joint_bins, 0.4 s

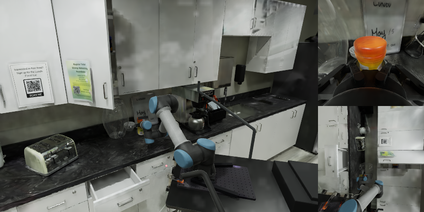R joints -227 -33 95 -219 -102 5, 610 -529 118, 47 -80 -38, -86 -51 0, 70. Camera 41 1129 901, 22 -92 -32, -97 -23 0

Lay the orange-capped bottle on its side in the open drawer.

134 116 137 131 122 131 92
